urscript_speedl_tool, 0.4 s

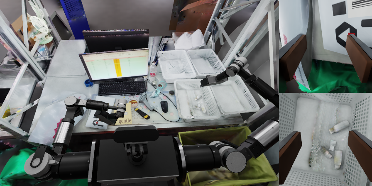R 486 898 669, -8 93 36, 98 1 21, 47. L -328 1073 480, -69 68 23, 65 73 -22, 41. Camera 1172, 0 83 56, 100 0 0

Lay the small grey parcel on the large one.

speedl(in_tool([0.000, 0.000, 0.000, 0.00, 0.00, 0.00]), a=5) # right
rq_move(98) # right
speedl(in_tool([-0.063, 0.192, -0.044, 0.70, 0.39, 0.28]), a=5) # left
rq_move(117) # left
